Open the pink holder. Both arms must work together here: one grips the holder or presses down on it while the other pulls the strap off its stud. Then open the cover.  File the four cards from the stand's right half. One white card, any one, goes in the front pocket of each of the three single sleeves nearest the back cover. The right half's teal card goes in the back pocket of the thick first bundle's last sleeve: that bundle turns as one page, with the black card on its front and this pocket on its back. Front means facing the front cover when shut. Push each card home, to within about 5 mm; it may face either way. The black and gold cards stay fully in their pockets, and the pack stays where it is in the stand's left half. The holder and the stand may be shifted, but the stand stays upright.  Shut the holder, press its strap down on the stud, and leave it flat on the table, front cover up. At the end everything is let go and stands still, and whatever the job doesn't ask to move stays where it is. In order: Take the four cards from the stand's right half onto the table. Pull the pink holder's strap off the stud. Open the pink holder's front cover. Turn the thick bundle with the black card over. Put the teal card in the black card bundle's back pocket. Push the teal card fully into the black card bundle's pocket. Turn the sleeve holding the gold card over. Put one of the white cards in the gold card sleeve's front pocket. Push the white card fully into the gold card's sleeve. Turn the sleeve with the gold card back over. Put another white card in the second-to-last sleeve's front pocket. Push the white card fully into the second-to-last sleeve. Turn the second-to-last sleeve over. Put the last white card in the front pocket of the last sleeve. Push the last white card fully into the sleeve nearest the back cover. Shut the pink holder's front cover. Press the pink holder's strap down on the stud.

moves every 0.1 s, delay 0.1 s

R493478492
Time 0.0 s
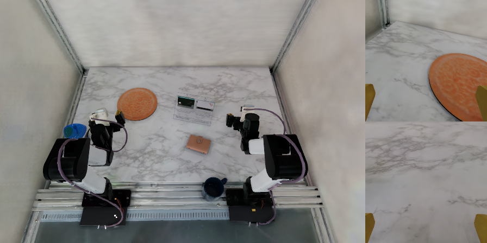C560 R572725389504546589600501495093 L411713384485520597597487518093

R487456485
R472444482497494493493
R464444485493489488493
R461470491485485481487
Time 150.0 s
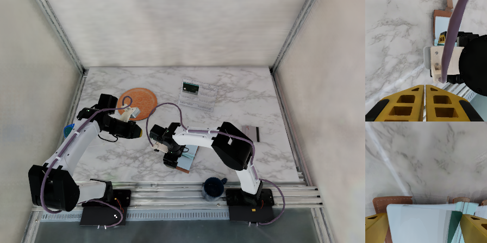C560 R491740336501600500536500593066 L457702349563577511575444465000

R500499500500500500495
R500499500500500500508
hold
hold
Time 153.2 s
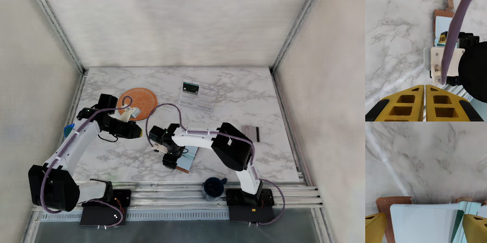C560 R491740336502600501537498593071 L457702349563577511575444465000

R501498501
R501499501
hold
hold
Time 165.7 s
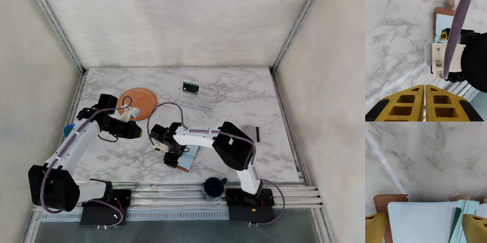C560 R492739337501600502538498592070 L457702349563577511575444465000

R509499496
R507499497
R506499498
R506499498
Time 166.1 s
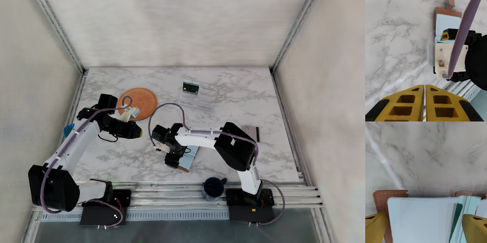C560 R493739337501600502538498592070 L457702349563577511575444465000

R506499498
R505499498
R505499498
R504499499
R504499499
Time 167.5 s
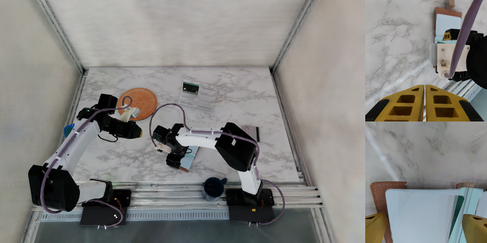C560 R495739336503600502538497593070 L457702349563577511575444465000

R498499501
R498499501
R498499501
R498499501
R498499501
R498499501
R498499501
R498499501500500501495
R498499501500500501495
R498499501500500501495
R498499501
R498499501
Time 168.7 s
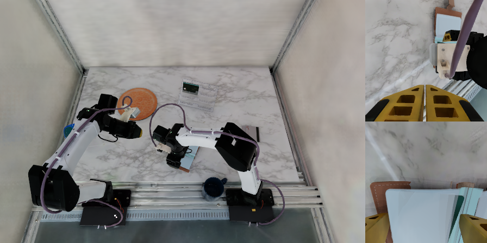C560 R495739336503600502538497593064 L457702349563577511575444465000

R498499501
R498499501
R498499501
R498499501500500501495
R498499501500500501495
R498499501500500501495
R498499501500500500508
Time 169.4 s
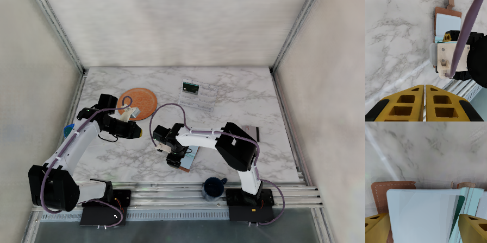C560 R495739336502600502538498593063 L457702349563577511575444465000

R498500500
R498500500
hold
hold
hold
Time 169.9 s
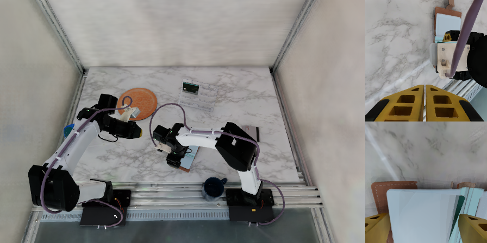C560 R495739336502600501538498593063 L457702349563577511575444465000

hold
hold
hold
hold
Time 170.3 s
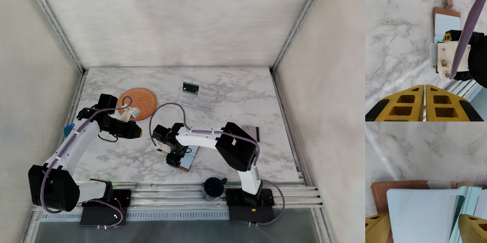C560 R494739336502600502538498593063 L457702349563577511575444465000

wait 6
R500501500500500500514
hold
R501501500500500500496
R501502500500500500495
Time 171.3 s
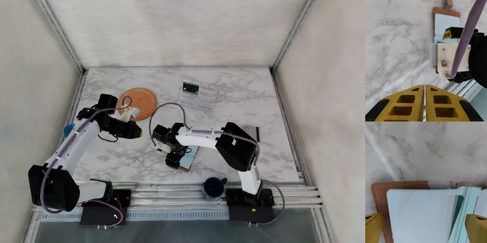C560 R494739336502600502538498593073 L457702349563577511575444465000

R501502500500500500495
hold
hold
hold
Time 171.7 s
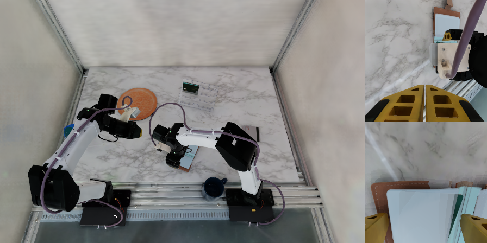C560 R494739336502600502538498593067 L457702349563577511575444465000

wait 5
R501501499
R502501499
R502501499
hold
hold
hold
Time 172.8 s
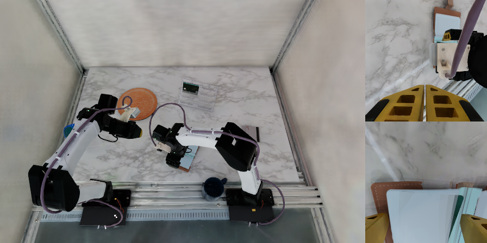C560 R494739337502600502538498593067 L457702349563577511575444465000

hold
R501500499500500500495
R501500500500500499495
hold
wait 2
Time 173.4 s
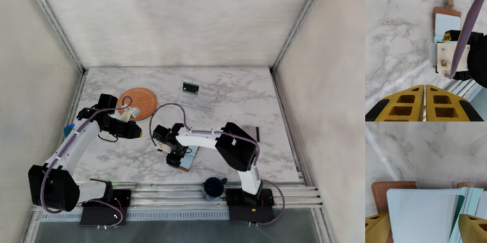C560 R494739336502600502538498593063 L457702349563577511575444465000

hold
R500499500500500500495
R500499500500500500495
R500499500500500500495
R500499500500500500508
hold
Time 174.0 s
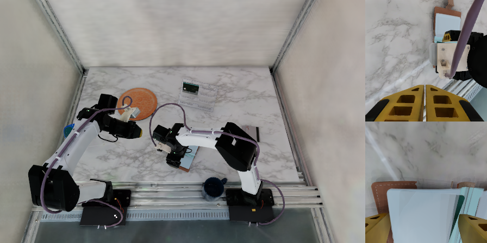C560 R494739336502600502538498593062 L457702349563577511575444465000

hold
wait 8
R500499500500500500506
hold
hold
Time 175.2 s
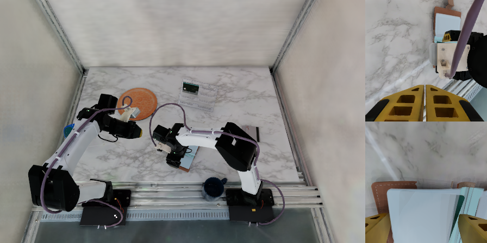C560 R494739336502600502538498593062 L457702349563577511575444465000

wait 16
R500500500500500500490
hold
hold
hold
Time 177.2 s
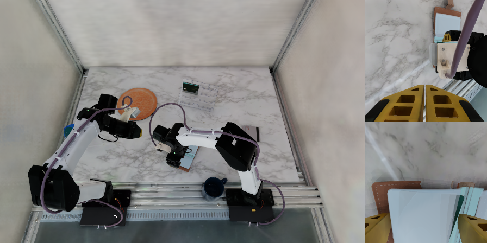C560 R494739336502600502538498593061 L457702349563577511575444465000

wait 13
R500500500500500500490
hold
hold
hold
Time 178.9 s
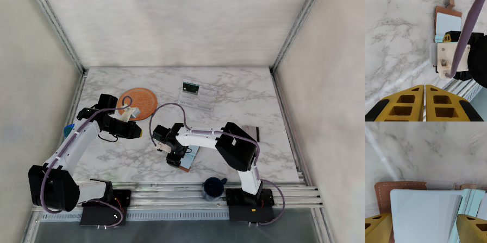C560 R494739336502600502538498593058 L457702349563577511575444465000

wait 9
R500500500500500500489
hold
hold
hold
hold
hold
hold
R500500500500500500514
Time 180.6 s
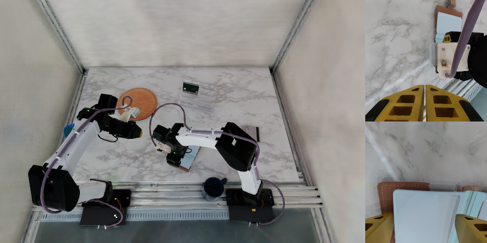C560 R494739336502600502538498593056 L457702349563577511575444465000

hold
R500500500500500500496
R499500500500500500488
R499500500500500500494
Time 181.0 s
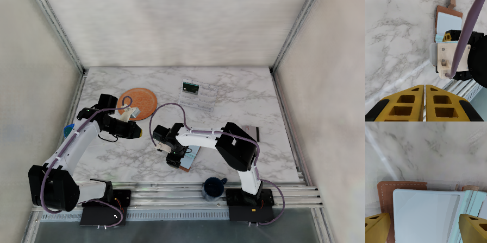C560 R495739336502600502538498593060 L457702349563577511575444465000

hold
hold
hold
R499500501500500500511
R499500501500500500511
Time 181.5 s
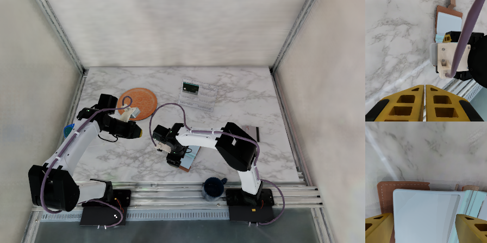C560 R495739336502600502538498593059 L457702349563577511575444465000

R500501500500500500506
hold
hold
hold
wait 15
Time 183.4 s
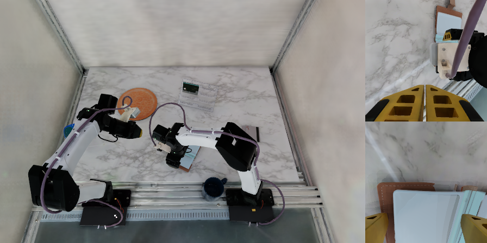C560 R494739336502600502538498593067 L457702349563577511575444465000

R499491500
R499481501
R510471508499502505513
R520461516498504510512
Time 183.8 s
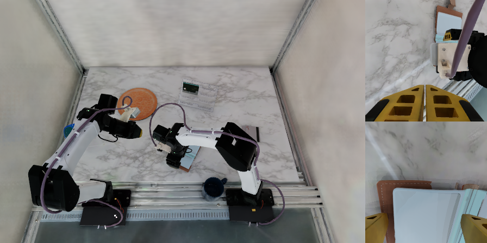C560 R495739336503600501538498593070 L457702349563577511575444465000

R522460518498505512520
R521466514498504511514
R514478504496501508508
R511486498495499506500
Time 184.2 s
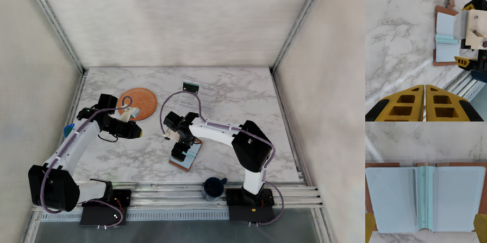C560 R502729344494600503545500589092 L457702349563577511575444465000

R508488497496499506500
R508485499497499506500
R506484500498500507500
R505484500498500507500
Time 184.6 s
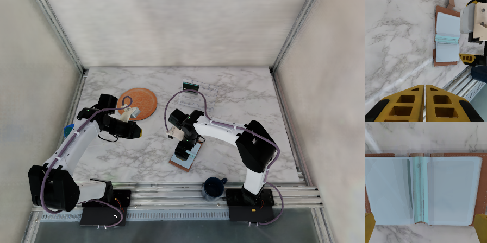C560 R505728345491600500545504589092 L457702349563577511575444465000

R505485500498500507500
R503486499498499506500
R501487498498499505500
R499489496499499504500
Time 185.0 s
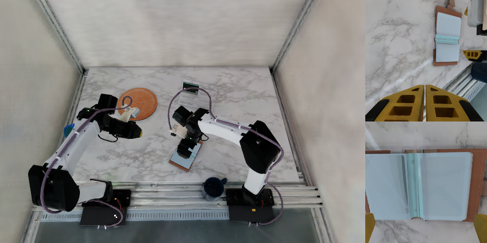C560 R507727346488599500546506588092 L457702349563577511575444465000

R499489496499499504500
R499489496499499504500
R499489496499499504500
R499490497499499503500
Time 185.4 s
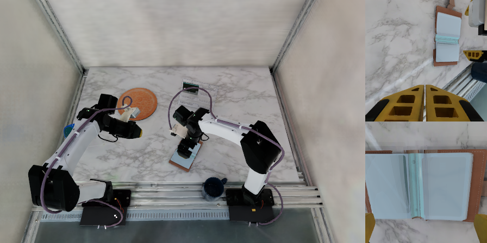C560 R506726346487599499546507589092 L457702349563577511575444465000

R500495498
R500499499
R500500500
hold
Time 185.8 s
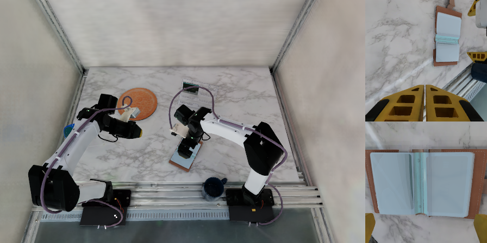C560 R506724345485599498545508589092 L457702349563577511575444465000

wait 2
R505498503492499504500
R510497505484497509500
R514496507477496512500 L520512501500498500500
R511497505474493514500 L540525501500496500500
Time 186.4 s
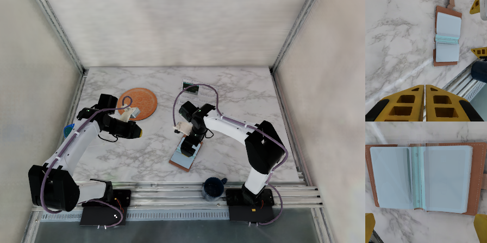C560 R510723347480598491545518587092 L457702349563577511575444466000

R508500499471490515500 L557537503501494500500
R508501494470489516500 L561537511504490500500
R507504492472490515500 L562534522506486499500
R507508490474491514500 L564535527507485498500
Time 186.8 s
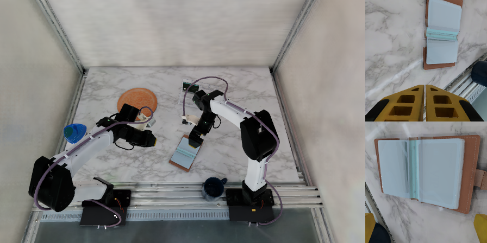C560 R515723351468589467538544582092 L473714343561579506576444468000

R502515487481493509500 L555533526507486497500
R498521487487495506500 L546530525508487496500
R496515489492496504500 L534524522508490496500
R496512490493498502500 L528522519508492496500
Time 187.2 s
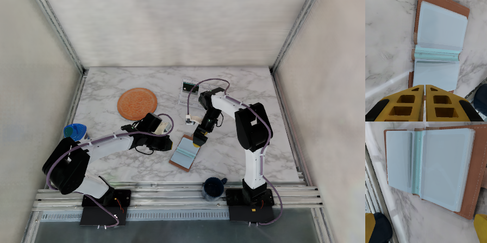C560 R517726351463580453529558576092 L488727345559580510580445474000

R497511491493498501500 L525522515507495496500
R498511491493499500500 L523524512506496497500
R498511491493499499500 L518516511506497497500
R498510491494500499500 L513508510506498497500
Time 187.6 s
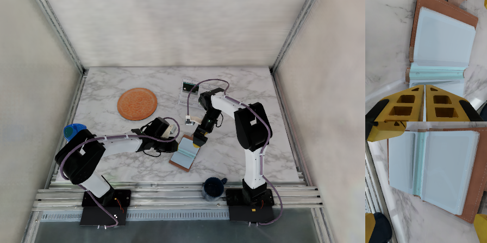C560 R516727350462579452527559576092 L494734347559580513580445476000

R499509492494500499500 L508500510506498497500
R500505494496500499500 L507500508506499498500
R499502497 L505502506505499499500
R500500497 L505502506504499499500
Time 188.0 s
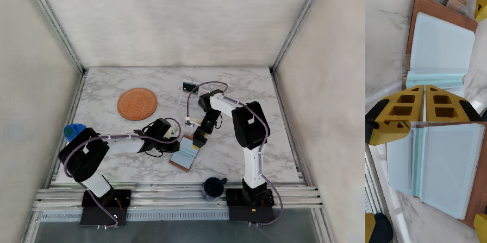C560 R516729349462577449528562574092 L496735348560579515579444476000

R500499498 L504503504503499499500
R500499498 L502502503
R500499498 L501501501
R500499498
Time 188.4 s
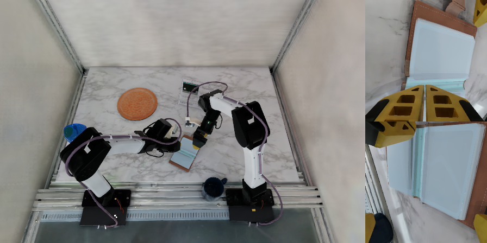C560 R516729349462577449528562573092 L497735349560578518579444475000

hold
hold
hold
hold
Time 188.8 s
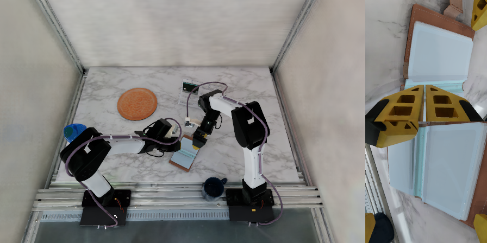C560 R516729349463577448528562573092 L497735349561577519579444475000

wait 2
L499504500
L499506500
L499508501
L500507502
L500506503
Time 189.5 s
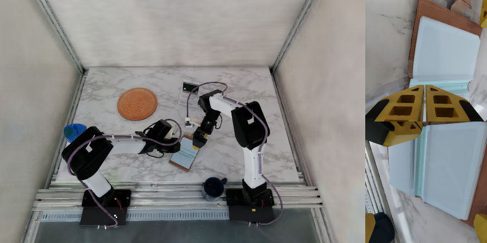C560 R516729348463577448528563573092 L496738349560578518580445475000

L500506504
L501503504
L500503502
L500502501
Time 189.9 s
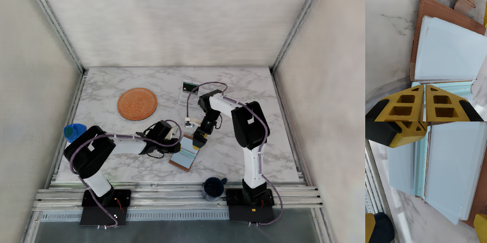C560 R516729348463577448528563573092 L497739349560578518579444475000

L499502501
L499502501
L499502501
L499502501
L499502501
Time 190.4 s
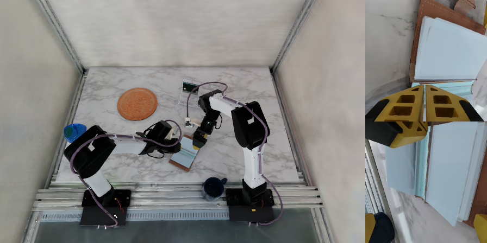C560 R516729348463577448528563573092 L497739349560577519579444475000

L499502501
L499502501
L498502501
L497502500
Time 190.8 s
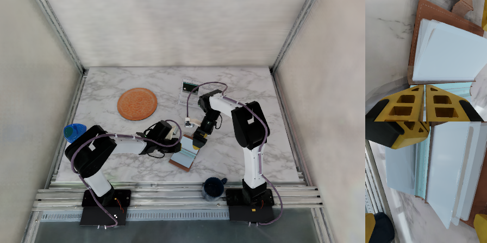C560 R516729348463577448528563573092 L497739350561577519579444474000

L497502499
L497502499
R500496500 L497502499
R500492499 L497502499
R500492499 L497502498
R500492500 L498502498
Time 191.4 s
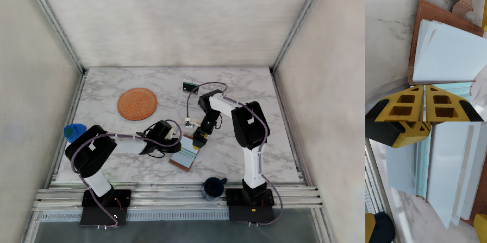C560 R516729348463577448528563573092 L497739350562577519578444474000

R498493499 L498502498
R496494497 L498501498
R495495495 L498502498
R494495493 L498502498
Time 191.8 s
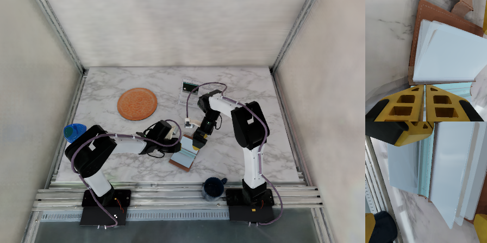C560 R516729347464576447528564572092 L497739350562577519578444474000

R495495492502501502500 L498501498
R494494493503501503500 L498502498
R493491495505501504500 L498501498
R491489497506501504500 L498501499
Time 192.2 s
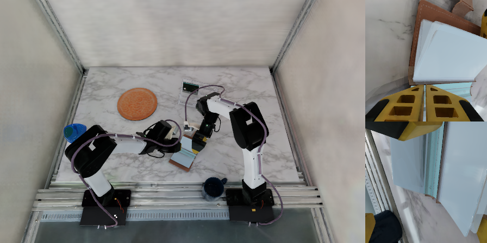C560 R516729343466576444529565570092 L497739350561577519578444474000

R491489499506501505500
R491488499506502505500
R491488498505502505500
R492489499505502505500
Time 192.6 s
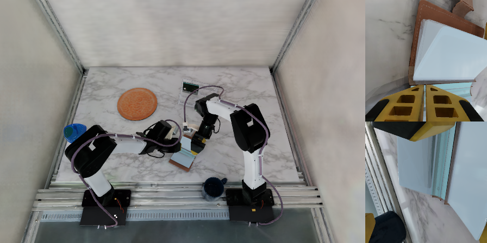C560 R515728341466576444529565571092 L497739350561577519578444474000

R492490501505501505500
R494492503505501505500
R494493504505501505500
R495493504505501505500
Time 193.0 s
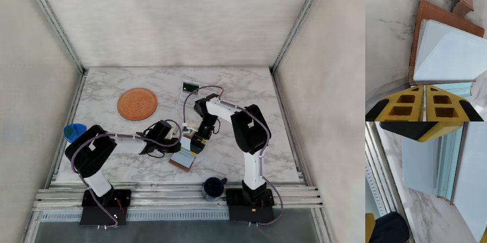C560 R514727340466576445529564571092 L497739350561577519578444474000

R495493504505501505500
R495494504505501504500
R496496503503501503500
R497499502
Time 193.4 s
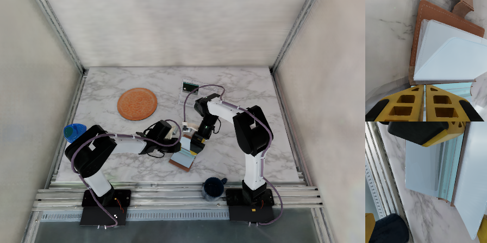C560 R513725341463577448528563573092 L497739350561577519578443474000

hold
hold
hold
hold
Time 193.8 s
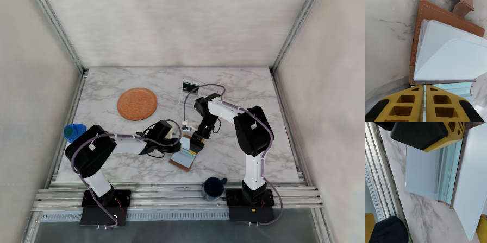C560 R512725341462577449527562573092 L497739350561577519578443474000

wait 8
L485488502
L470475505
L449460512
L443447518503502497500
R498500493 L449429514505506494500
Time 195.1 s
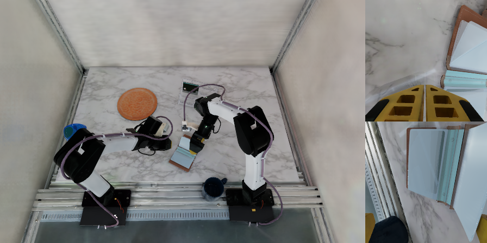C560 R512725341462577449527562573092 L482736352555582519584448482000

R494499486 L457419507505508493500
R490500481504500498500 L465409503506510492500
R487499481510501497500 L465407500506510492500
R485500485518503496500 L480433495505510493500
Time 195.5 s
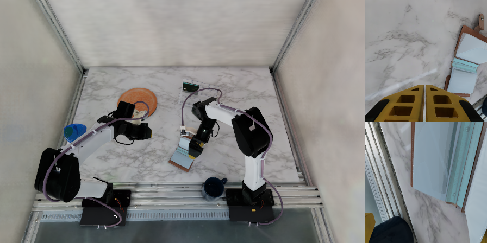C560 R511727335465577446529563572092 L462716357554581520584448484000

R486504490523505493500 L497459492504510494500
R486509493526506491500 L510478492503509494500
R484511495527507490500 L513480499505507494500
R486507507528508491500 L514478508509505493500
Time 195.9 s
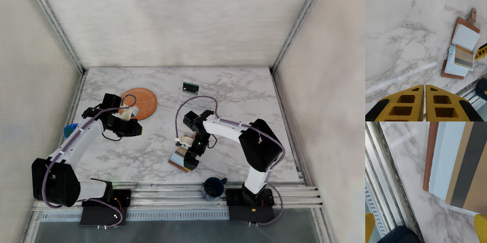C560 R508728325472587459532549581092 L455708353555582514583447483000

R487503518528509492500 L515477511510504493500
R494493543526509494500 L513478512510503493500
R501486560524508494500 L510481512509502495500
R504479572523507495500 L506487511508501496500
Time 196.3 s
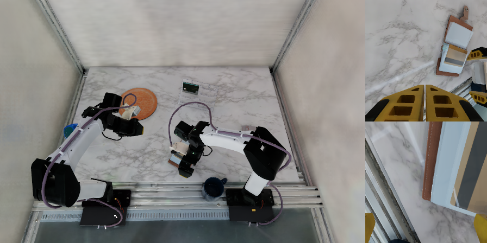C560 R505730324480595477537529588092 L458705353558580514581445479000

R506475577522505495500 L504493508506501498500
R509486554515502494500 L502498505503500499500
R510495531509500493500 L500500502
R508499515505499494500
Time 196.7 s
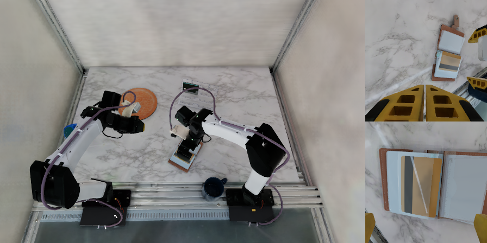C560 R505724342480598494544514589092 L459702356561577518579444475000

R505498512505499496500 L499502499
R502497513505499497500 L499502499
R501497514505499498500 L499502499
R500497512504499498500 L499502499
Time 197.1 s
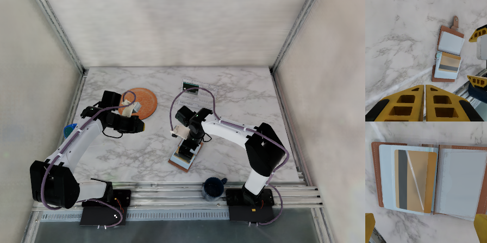C560 R507724342483598495544512589092 L459702356561577519579444475000

R501499509503500499500 L499502499
R502500505 L499502499
R502500503 L499502499
L499502499
